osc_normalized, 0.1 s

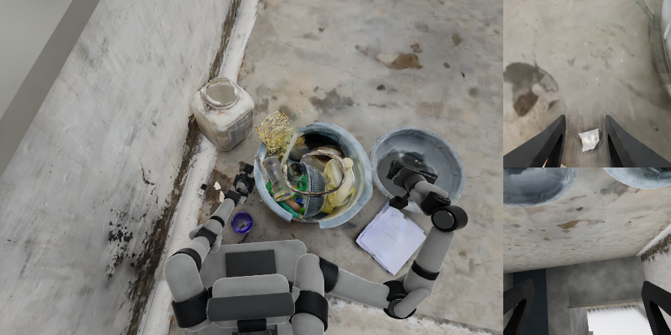R 364 -540 523, 73 -23 -64, 40 91 13, 89. L 536 -22 30, 61 -36 -71, -50 -86 1, 34. Camera 61 -8 1404, 36 -2 -93, -7 -100 -1

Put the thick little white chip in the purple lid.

[0.000, 0.000, 0.000, 0.000, 0.000, 0.000, -0.99, -0.002, 0.001, -0.003, 0.000, 0.000, 0.000, 0.25]
